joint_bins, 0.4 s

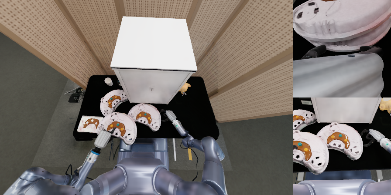R joints 33 -102 -5 -54 -80 57 30, 372 -188 23, -11 75 -66, 99 14 0, 75, tips 3 89 127, -6 150 141, -14 88 86, -30 82 72, -47 87 66. L joints -5 -83 23 -101 101 94 41, 216 224 153, 25 -33 -91, 91 -24 34, 67, tips -14 97 127, -8 150 141, 8 84 88, 24 83 75, 41 91 65. Camera 222 -24 901, 37 -1 -93, 0 -100 2

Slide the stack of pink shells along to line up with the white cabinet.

139 145 137 89 156 112 51 204 128 128 128 128 128 128 128 128 128 128 128 128 128 128 128 128 128 128 128 128 128 128 62 128 128 128 128 128 128 128 128 128 128 128 128 128 128 128
